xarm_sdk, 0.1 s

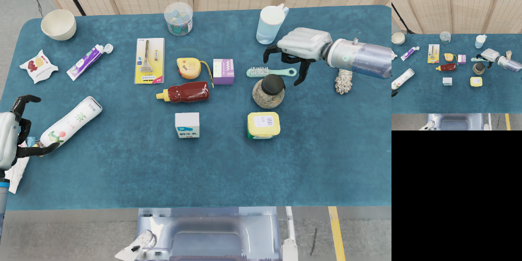R 522 -208 138, -36 35 -86, 69 72 0, 92, tips -33 75 127, -43 155 129, -41 81 83, -51 85 62, -65 76 51. L 338 354 228, 57 -38 -73, 82 26 50, 91, tips -17 72 137, -11 152 144, 11 77 95, 23 85 78, 40 86 69. Camera 150 0 715, 33 4 -94, 1 -100 -4
right.set_servo_cartesian([521.6, -208.5, 137.8, 179.9, -30.4, 136.2])
right.set_gripper_position(770)
right.move_thumb(-32.9, 75.4, 126.9)
right.move_index(-43.1, 155.5, 128.8)
right.move_middle(-41.4, 81.3, 83.0)
right.move_ring(-51.5, 84.7, 62.1)
right.move_little(-65.2, 75.9, 50.8)
left.set_servo_cartesian([337.7, 354.5, 227.7, 145.5, 27.6, 90.2])
left.set_gripper_position(799)
left.move_thumb(-17.4, 71.6, 136.8)
left.move_index(-10.5, 152.2, 144.3)
left.move_middle(10.6, 76.7, 95.3)
left.move_ring(23.4, 84.6, 77.6)
left.move_little(39.6, 86.2, 68.6)

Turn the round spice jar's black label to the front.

right.set_servo_cartesian([520.1, -207.5, 130.3, 179.8, -30.3, 136.2])
right.set_gripper_position(811)
right.move_thumb(-32.8, 75.9, 126.7)
right.move_index(-43.1, 155.0, 128.9)
left.set_servo_cartesian([337.0, 354.3, 227.8, 145.7, 27.6, 90.4])
left.set_gripper_position(847)
left.move_thumb(-17.3, 72.3, 136.5)
left.move_index(-10.3, 151.5, 144.5)
